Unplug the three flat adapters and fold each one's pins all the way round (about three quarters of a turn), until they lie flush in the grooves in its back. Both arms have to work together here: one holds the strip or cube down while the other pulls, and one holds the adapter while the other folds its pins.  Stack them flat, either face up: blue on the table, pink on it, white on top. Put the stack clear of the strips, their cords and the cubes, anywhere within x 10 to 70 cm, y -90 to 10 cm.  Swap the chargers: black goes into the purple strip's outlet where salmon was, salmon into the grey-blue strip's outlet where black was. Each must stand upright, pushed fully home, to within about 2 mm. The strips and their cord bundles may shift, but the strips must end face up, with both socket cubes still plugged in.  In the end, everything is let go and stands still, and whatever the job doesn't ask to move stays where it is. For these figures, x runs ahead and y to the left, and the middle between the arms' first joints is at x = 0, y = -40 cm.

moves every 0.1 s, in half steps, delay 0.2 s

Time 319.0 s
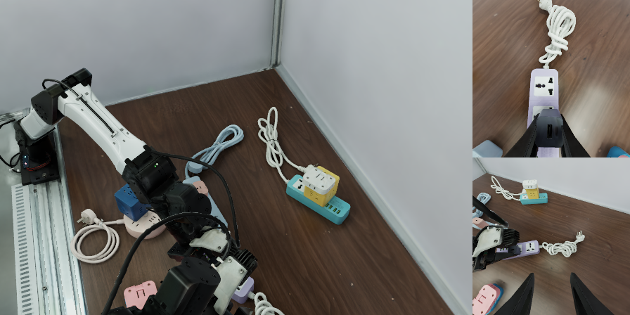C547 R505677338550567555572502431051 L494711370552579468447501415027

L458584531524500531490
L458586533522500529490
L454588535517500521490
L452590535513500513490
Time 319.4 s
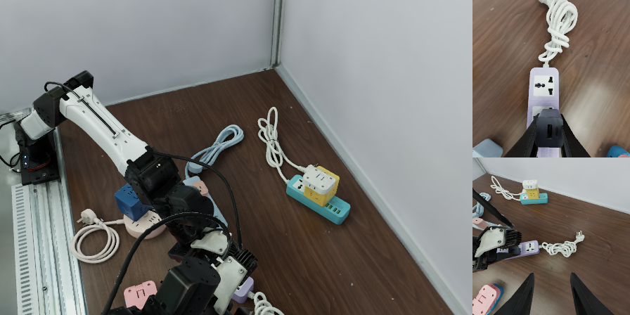C547 R505677338550567555572502431051 L494711370550581470447502415027

L452592537511500511490
L452592537511500511490
L452590535521500519490
L454588533530500526490
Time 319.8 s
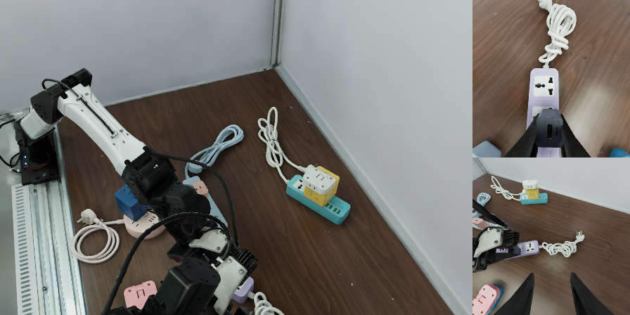C547 R505677338550567555572502431051 L493711370554578467447501415027

L454590535524500533490
L454590537516500537490
L452592537516500531490
L446594533520502531490
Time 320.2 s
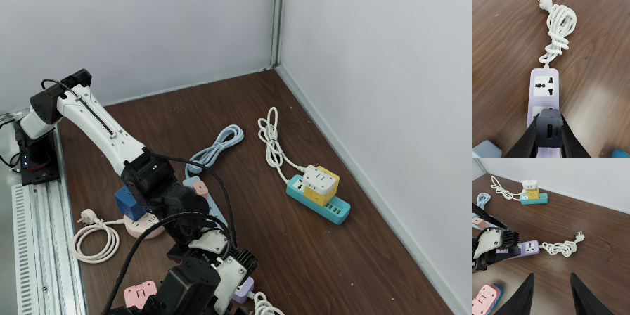C547 R505677338550567555572502431051 L493711370554578469447503415027

L446594533522502529490
L446594533520502529490
L448594535520500529490
L450594539520500529490
L450594537520500529490
L450594537520500529490
L448594537520500529490
L448594537520500529490
L448596537522500533490
L446598539524498535490
L444602541522498531490
L441606544517498523490
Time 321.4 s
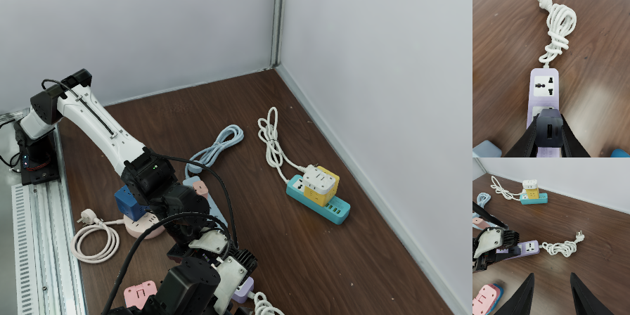C547 R505677338550567555572502431051 L494711370554579469447503415027

L443606544517498523490
L445604543524498525490
L444604541532500530490
L444604541524498535490
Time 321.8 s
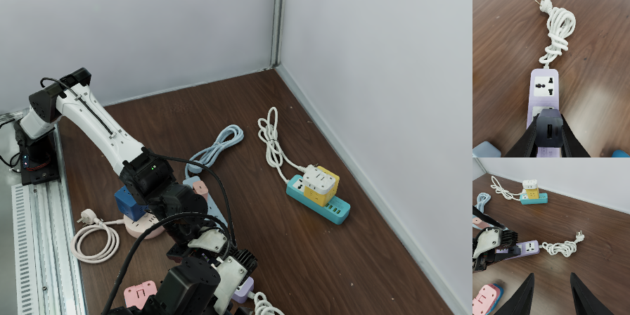C547 R505677338550567555572502431051 L493711370555577468447502415027

L445604543516498539490
L445604543518498537490
L442604542522498533490
L440604540522500533490
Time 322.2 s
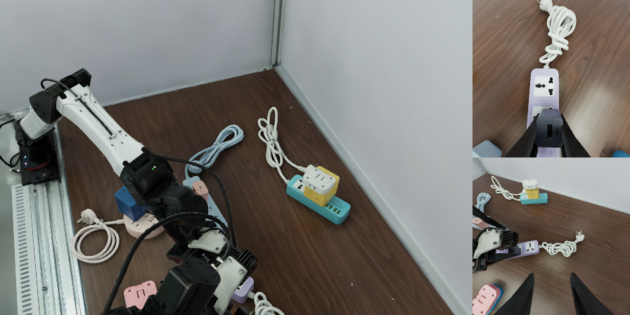C547 R505677338550567555572502431051 L493711370555578469448503415027

L442604540522500533490
L442604542522498533490
L442604542522498533490
L442604542522498533490
L444604541522498533490
L445604543522498533490
L444604541522498533490
L444604541522498533490
L442604542522498533490
L458578533516498525490
L471554522509498517490
L471554522509498517490
L485530509505498510490
L498504498498498500490
L498506498
L502496498496498500490
L506482496494498496490
L506484496494498496490
L506484496494498496490
L506484496494498496490
L506484496494498496490
L504484496494498496525
L504484496494498496525
L504484496496498496524
L504486496
L496462500
L488438507
